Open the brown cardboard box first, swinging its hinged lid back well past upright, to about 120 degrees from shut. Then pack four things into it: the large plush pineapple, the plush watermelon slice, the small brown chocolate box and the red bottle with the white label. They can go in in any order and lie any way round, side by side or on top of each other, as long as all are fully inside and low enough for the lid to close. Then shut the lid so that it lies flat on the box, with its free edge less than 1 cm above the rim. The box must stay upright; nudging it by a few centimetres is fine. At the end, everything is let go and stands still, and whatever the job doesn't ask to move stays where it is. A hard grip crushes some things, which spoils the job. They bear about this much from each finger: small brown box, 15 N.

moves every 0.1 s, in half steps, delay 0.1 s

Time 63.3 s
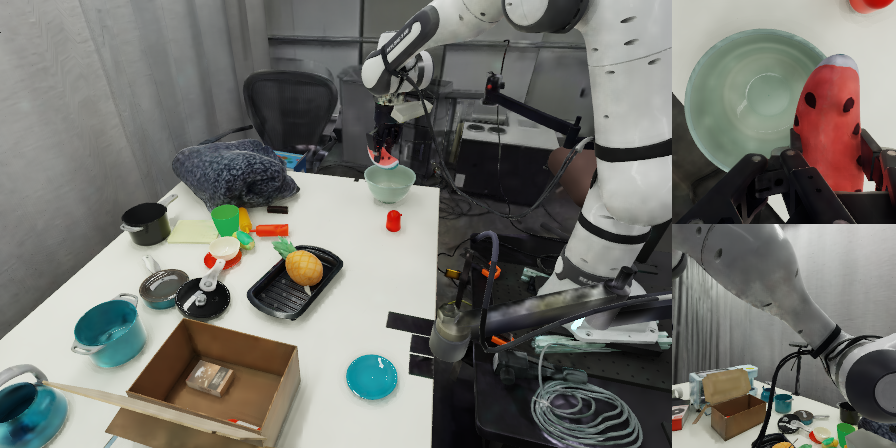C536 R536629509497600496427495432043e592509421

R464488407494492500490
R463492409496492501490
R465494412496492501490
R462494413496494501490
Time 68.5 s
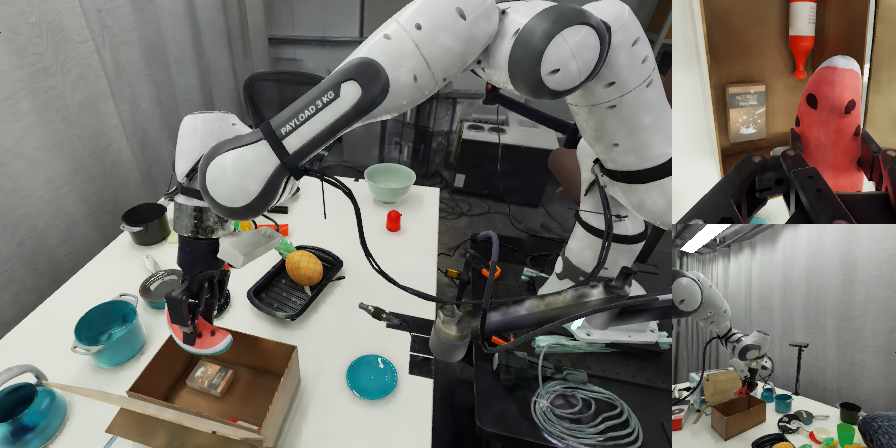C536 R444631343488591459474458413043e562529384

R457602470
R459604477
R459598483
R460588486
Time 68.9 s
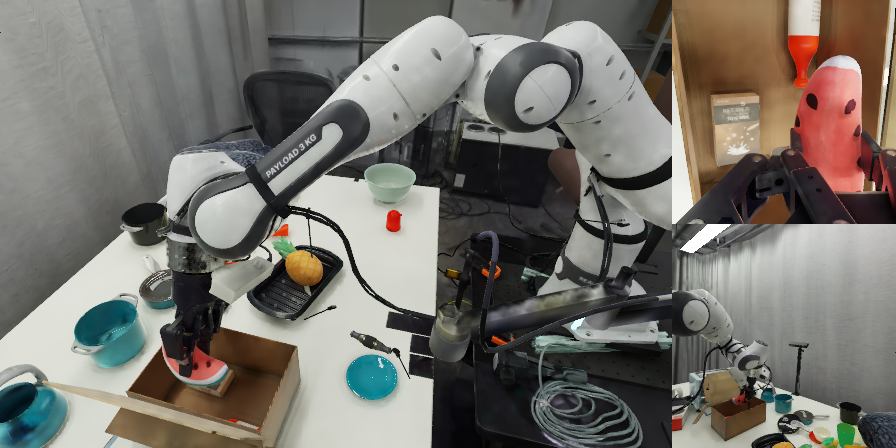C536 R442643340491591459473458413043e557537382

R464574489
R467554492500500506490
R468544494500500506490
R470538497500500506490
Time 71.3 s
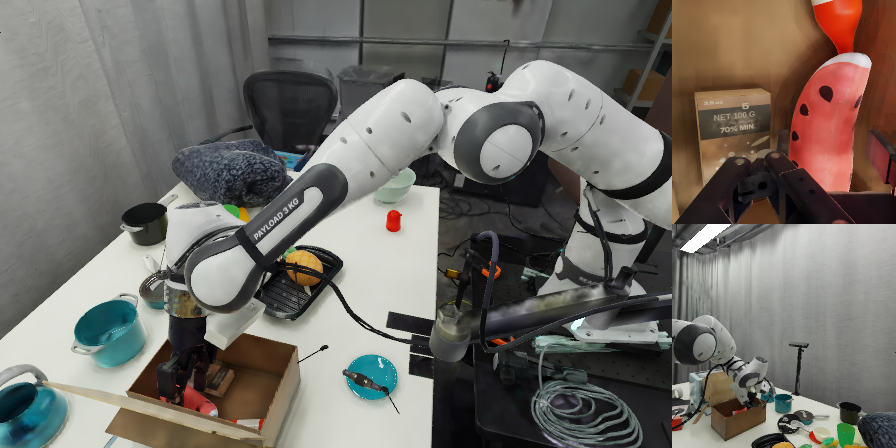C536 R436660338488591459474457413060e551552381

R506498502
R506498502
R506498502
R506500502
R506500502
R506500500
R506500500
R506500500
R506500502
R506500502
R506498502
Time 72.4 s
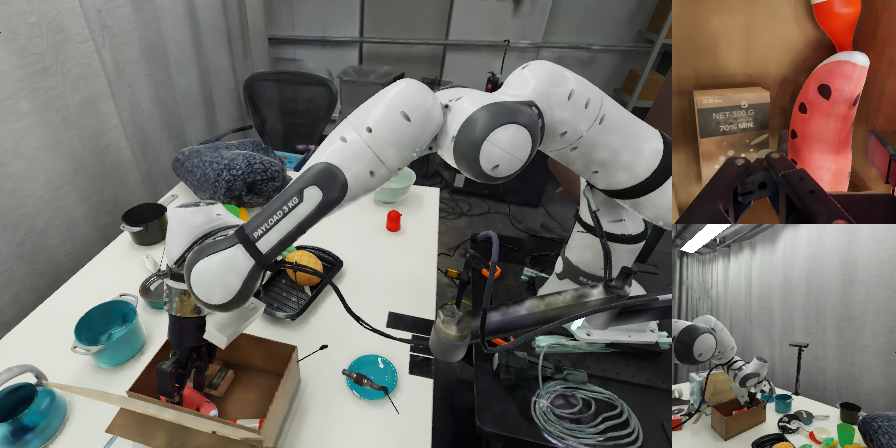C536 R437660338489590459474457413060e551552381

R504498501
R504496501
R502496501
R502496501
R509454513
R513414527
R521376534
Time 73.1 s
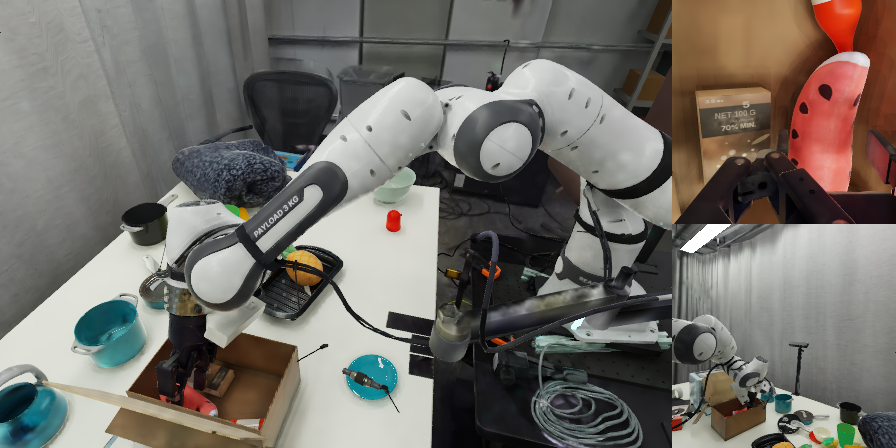C536 R436657339488590459474457413060e553549382

R528352532
R545360550504504495528
R560376565508510494528
R567426581511516491524
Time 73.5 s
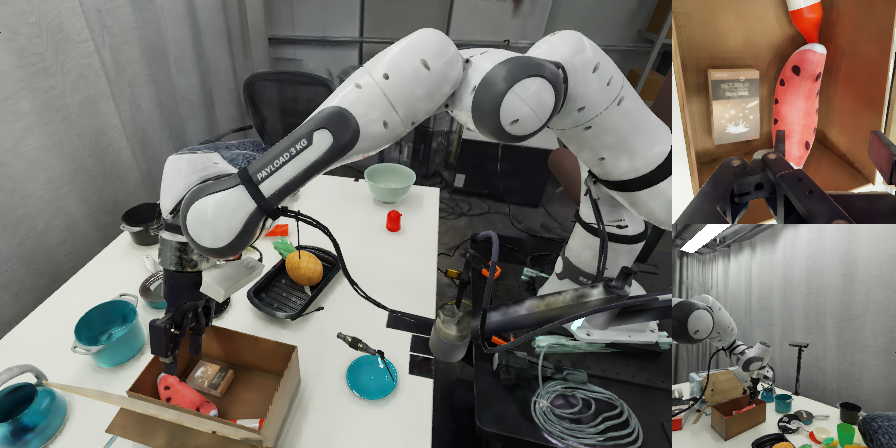C536 R440634346487591460474458413077e559534385

R570464591514520490515
R568492592514522488506
R564506591514524488500
R556508589514526490500
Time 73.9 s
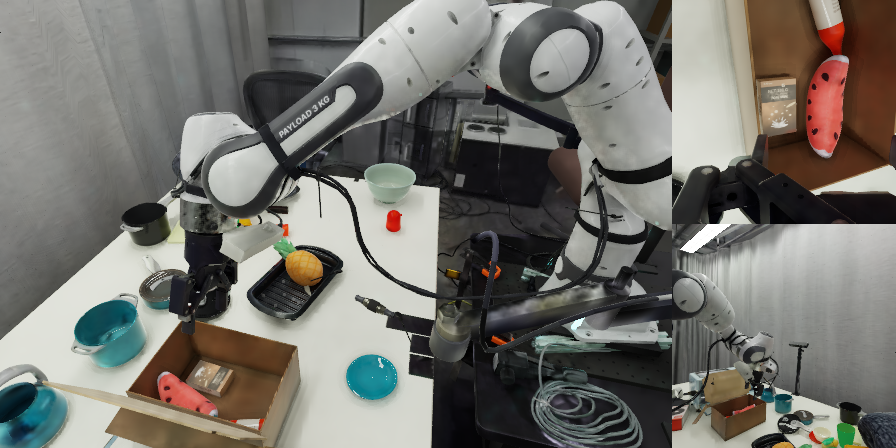C536 R449632360490594466465465413087e565524387

R551504587513526491500
R546500588514526494500
R542498586514526496500
R540498586513526498500
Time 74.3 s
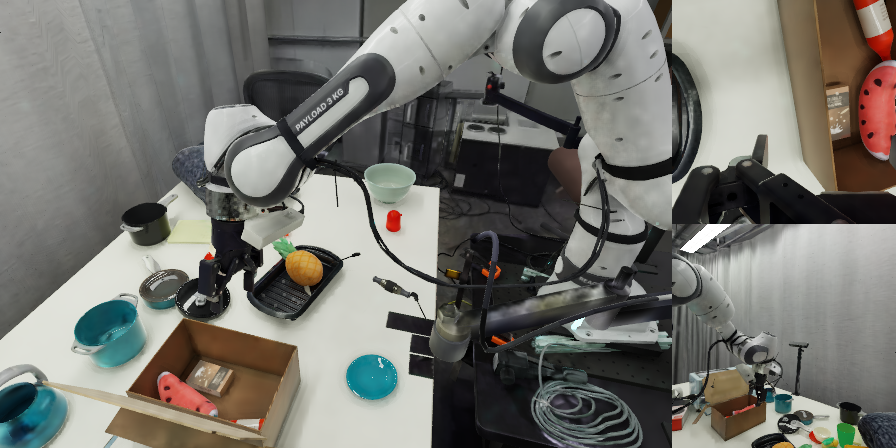C536 R456633372493596472456471415087e569519389

R539498585513526498500
R538498587515526498500
R536498587516526497500
R536498587515526498500
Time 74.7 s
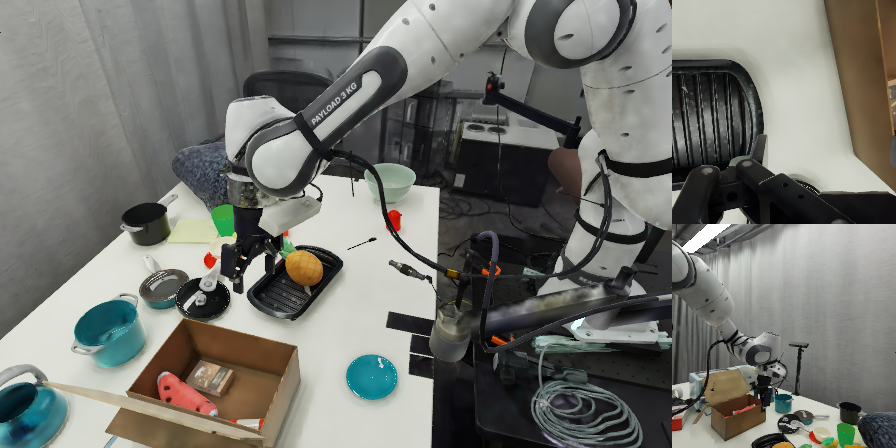C536 R465634386495598479447480418087e574515390

R534496586515526498500
R532496585513526498500
R532498585513526498500
R532500585515526498500
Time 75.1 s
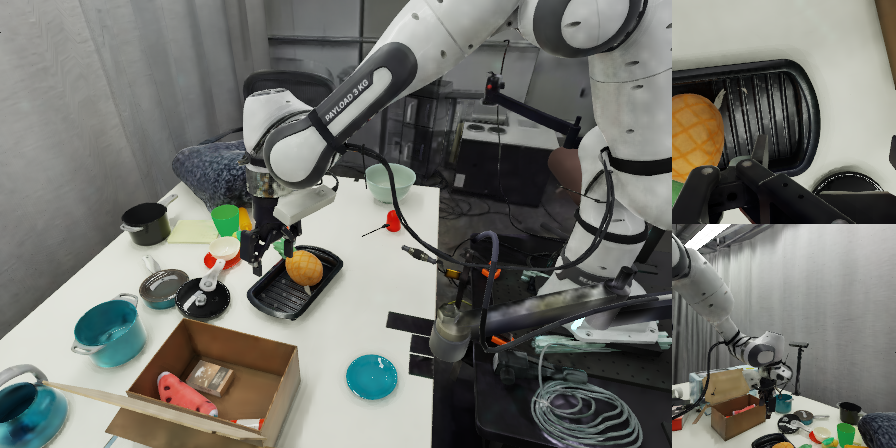C536 R472635399497599486438487422087e577512392

R530500585515526498500
R529506582515524498500
R522510576515524500500
R517512566512522502500
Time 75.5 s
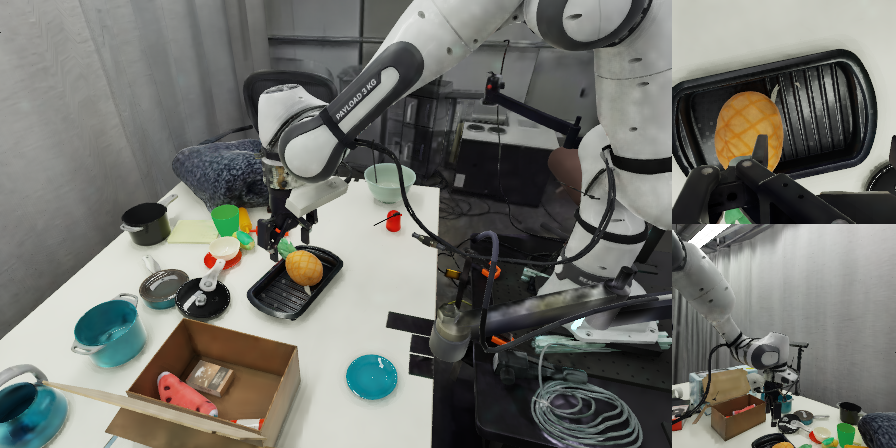C536 R479637410500600491432494427087e579510393

R510512555512520502500
R500506540510516503500
R494504532509514505500
R489504528509512505500
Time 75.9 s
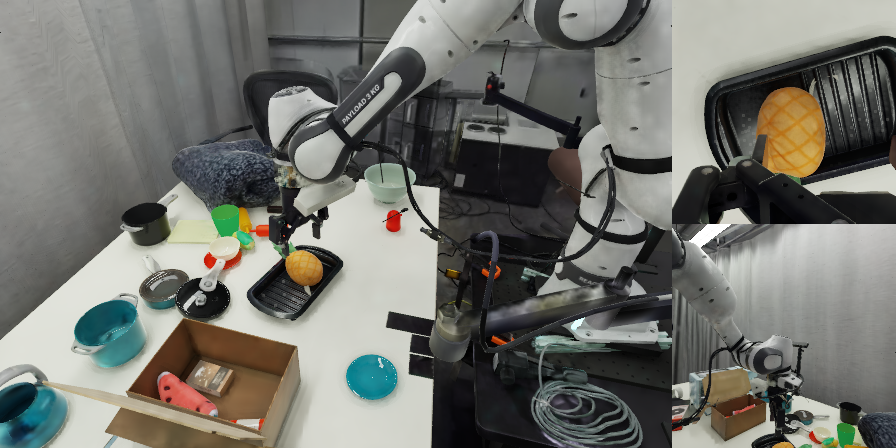C536 R483639417502600495428498431087e579510394

R489504528507512504500
R488504526506510506500
R486504525506510506500
R484506524506510506500
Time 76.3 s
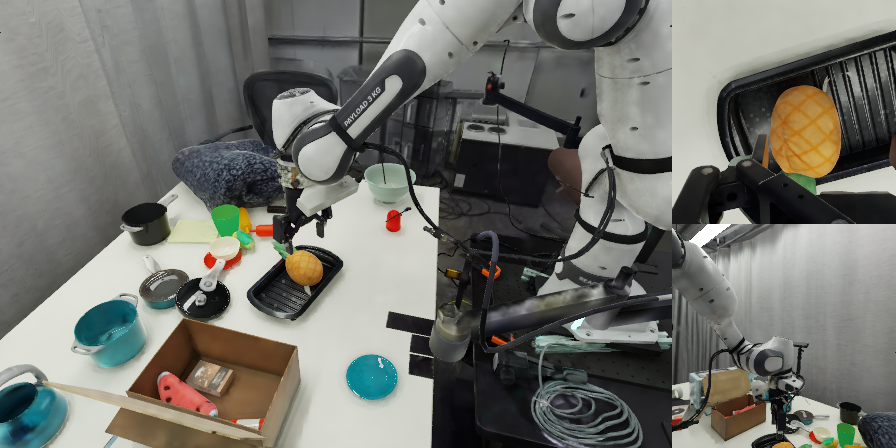C536 R485641420503600496426499433087e579510394

R484504524507510504500
R480504523509510505500
R479504521506510506500
R476502516506508506500
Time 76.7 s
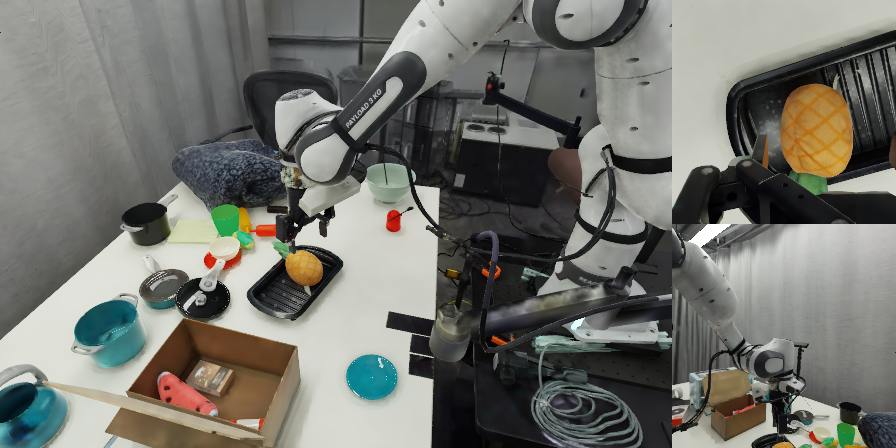C536 R486641421503600497425500434087e579510394

R475502513506508506500
R473500513506506506500
R473500513506506506500
R473500513506506506500
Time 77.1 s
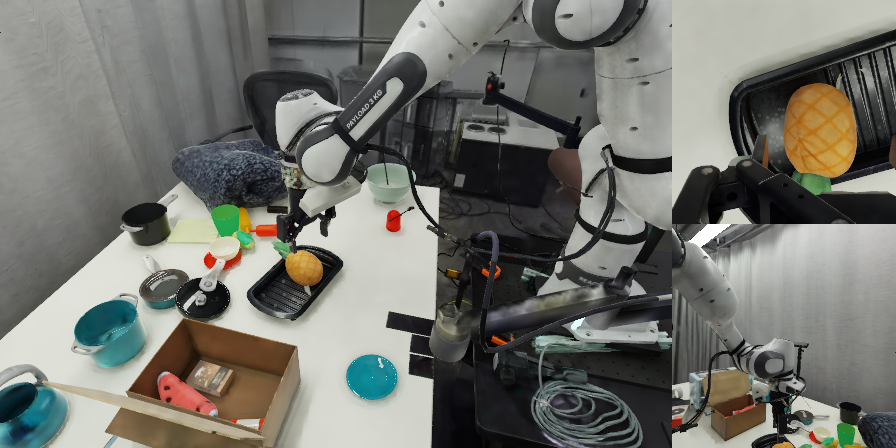C536 R486641422503600498424500435087e579510394

R476502509505506506500
R482504505
R485504502
R489504501
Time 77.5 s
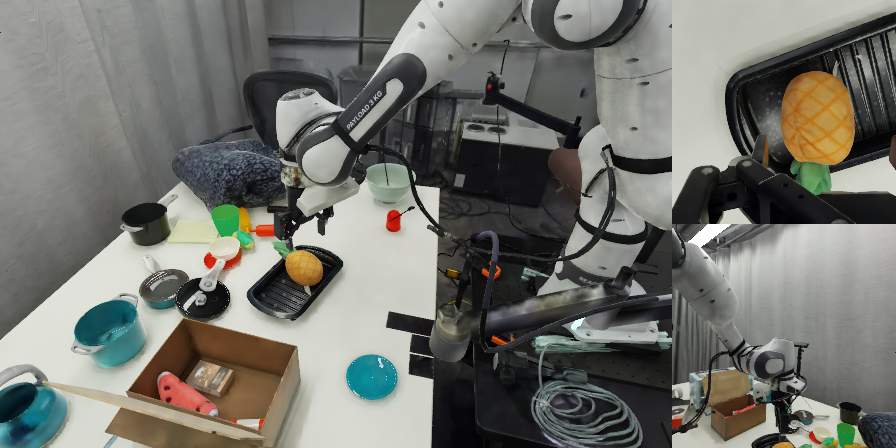C536 R484641423500600499423500437087e579510394

R492502500
R494500500
hold
hold
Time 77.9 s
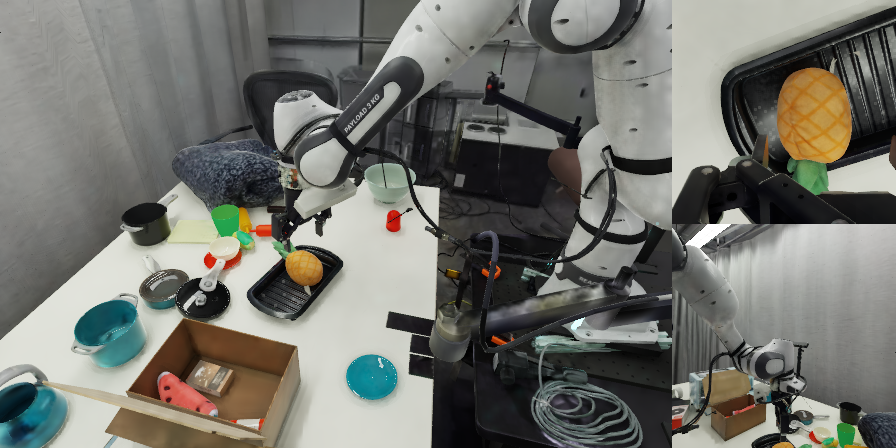C536 R483642423500600500423500437087e578511394

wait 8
R501520503498496499500
R498540508498492499500
R495568509498490499500
R490590512499490502500
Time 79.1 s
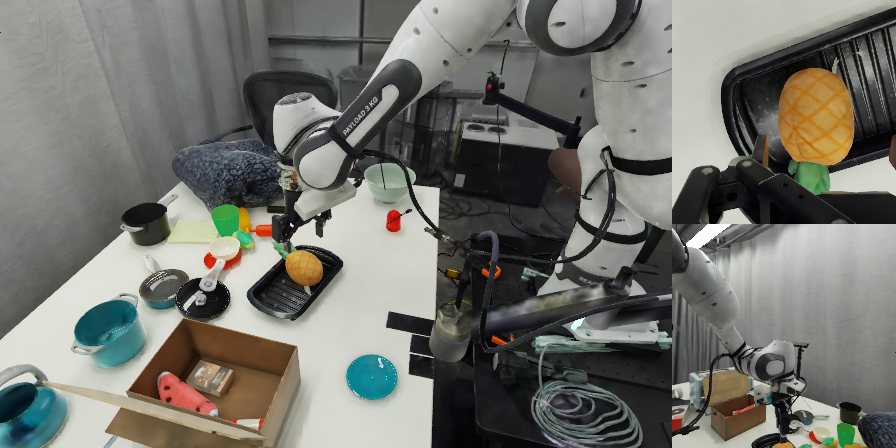C536 R484645423502600500423501436087e576513394

R484602512499490504500
R482596509497492503500
R482584505497494503500
R480560504496496505500
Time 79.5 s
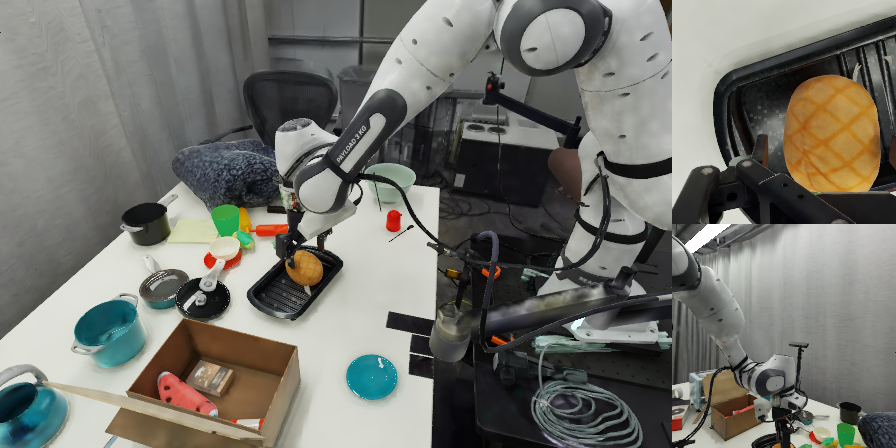C536 R484660425503600501425503434087e570519395

R480540502496496505500
R483522501496496507500
R485510500496496505500
R487504500496496505500
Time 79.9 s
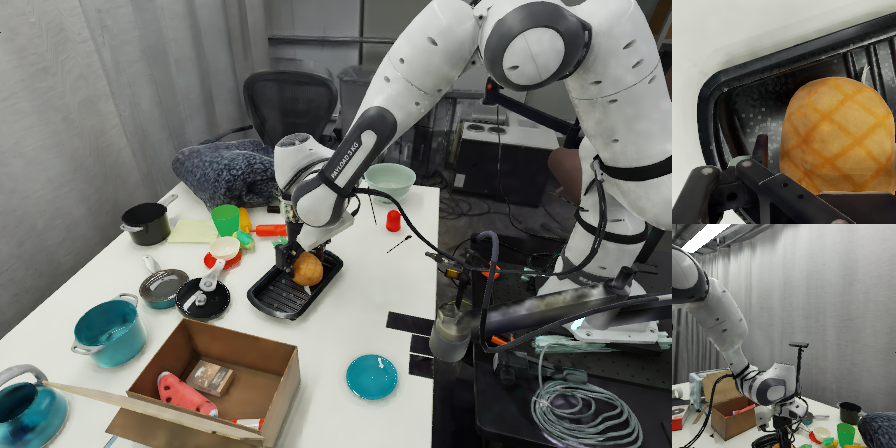C536 R483663425503600501425503434087e567522395

R487502500496496505500
R490504499496496505460
R492504500496496505460
R492504500496498505460
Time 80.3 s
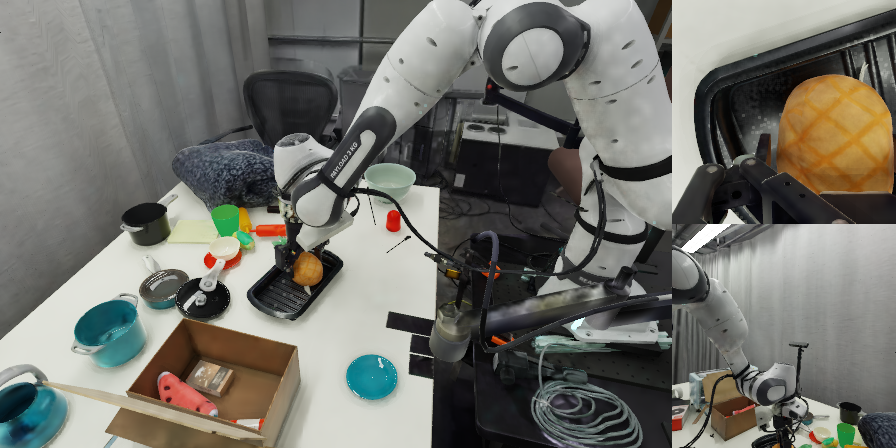C536 R482663425502600500426502433074e567522395

R496504501499498504460
R497504501499498502460
R500504500499500502460
R500504500500500500460
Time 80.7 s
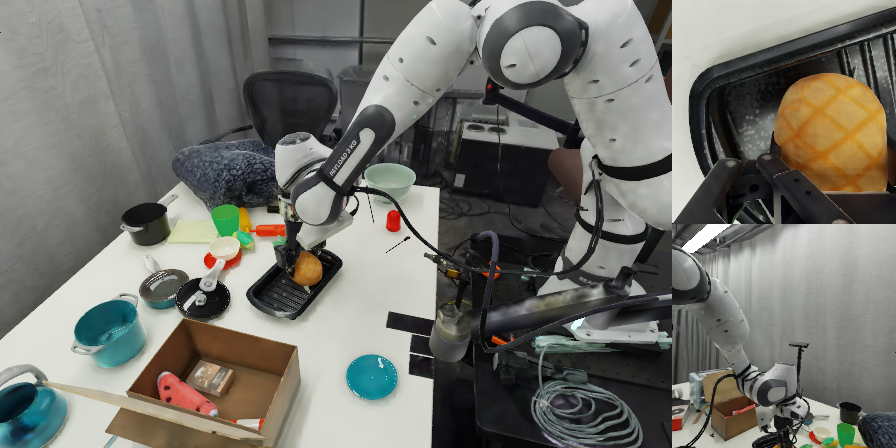C536 R482663425500600499426500432068e567522396

R503504499
R503504499
R503504499
R503504499
R503460499
R503416499
R503370499
R507332498
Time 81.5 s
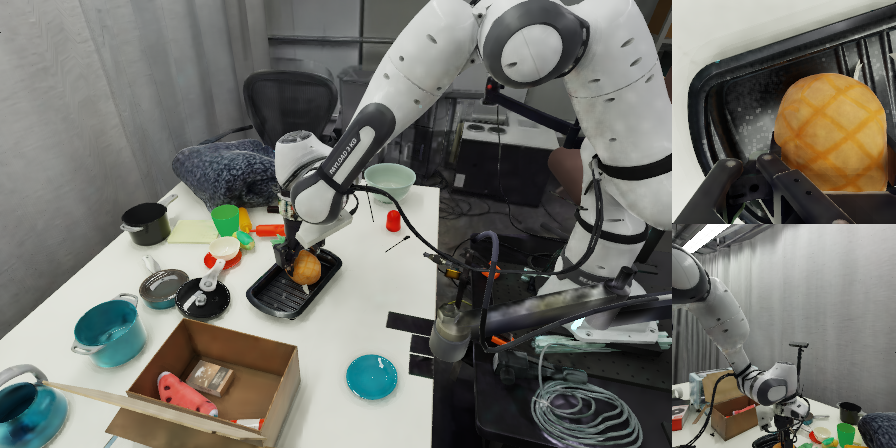C536 R480659425498600499426498432068e569520396

R515356498
R523372499502502494490
R528392498502502492490
R532426499502504492490
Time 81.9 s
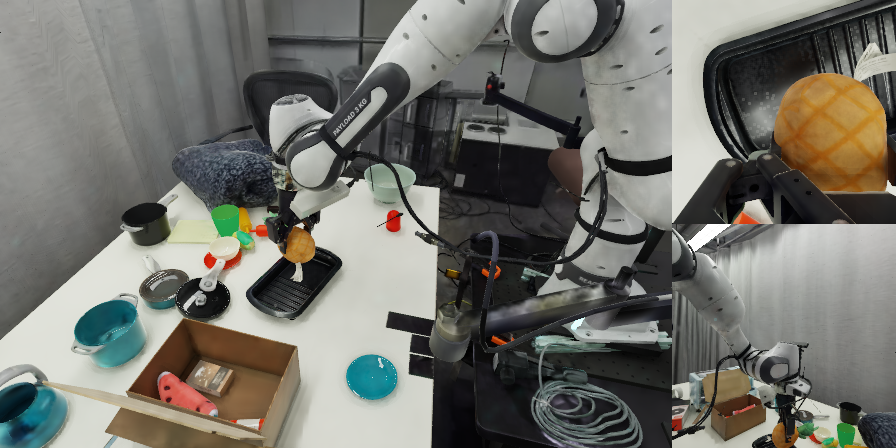C536 R478642425497600498427496431068e575513396

R532448499504504493490
R530464499504504493490
R532474499505504491490
R530474499503504490490
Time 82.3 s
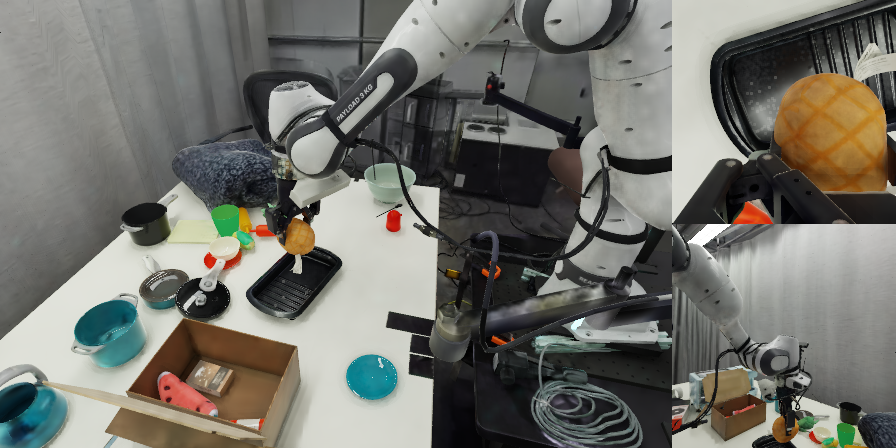C536 R478638425497600498428496431068e578511396

R530474499503504490490
R523474499502504494490
R517478499
R511488499
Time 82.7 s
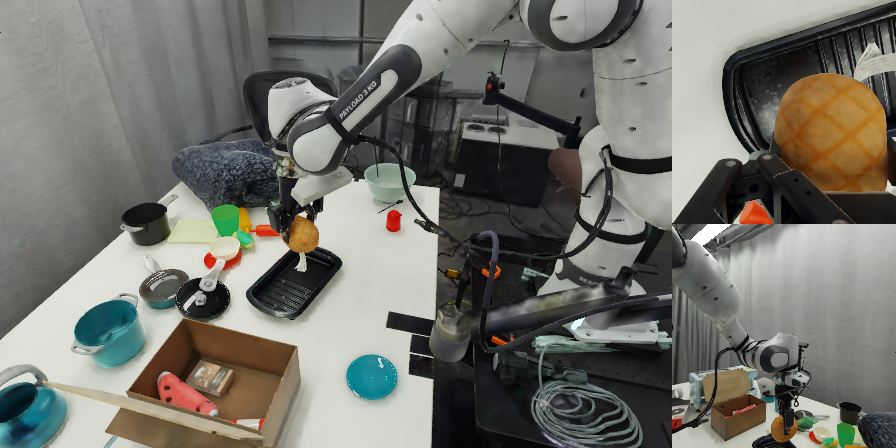C536 R481635425500600499426499432068e579510395

R506496500
hold
R498506499
R496506501
